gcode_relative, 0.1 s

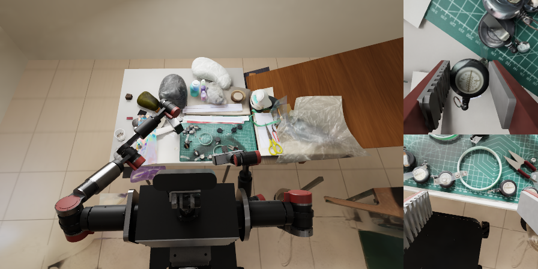R 343 -171 115, 44 8 -89, 17 -99 0, 70. L 558 79 35, 9 -15 -98, -82 -57 0, 30. Camera -135 -26 1236, 48 -3 -88, -3 -100 2

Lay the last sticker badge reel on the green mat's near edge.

T1 G91 G1 X0.0 Y0.0 Z0.0 A0.0 B0.0 C0.0 S69.9
T2 G91 G1 X-8.5 Y-3.8 Z6.7 A0.0 B0.3 C-0.1 S23.7
